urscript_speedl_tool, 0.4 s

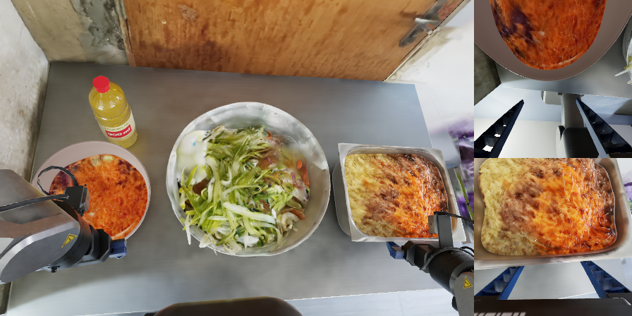R 599 789 95, 11 88 46, 99 -12 -1, 101. L -181 699 35, 2 99 -10, 98 0 19, 100. Camera 876, 15 92 36, 99 -16 0

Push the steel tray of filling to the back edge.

speedl(in_tool([0.039, -0.011, 0.021, -0.05, 0.01, 0.06]), a=5) # right
rq_move(0) # right
speedl(in_tool([0.000, 0.000, 0.000, 0.00, 0.00, 0.00]), a=5) # left
rq_move(0) # left
